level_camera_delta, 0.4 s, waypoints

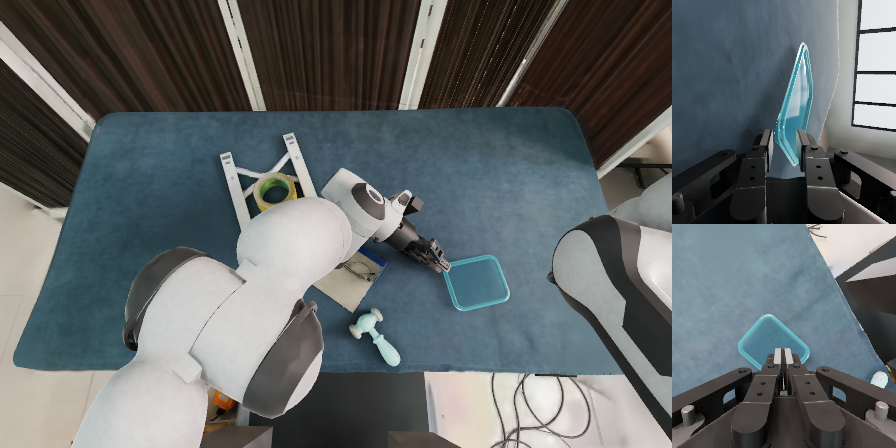R 380 615 166, 0 100 -1, -56 -1 -83, 1. L 240 836 253, 78 44 -45, 38 -90 -22, 22. Camera 870, 0 92 39, 100 0 0

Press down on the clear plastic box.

R500500501500500500499 L457462525500500500501
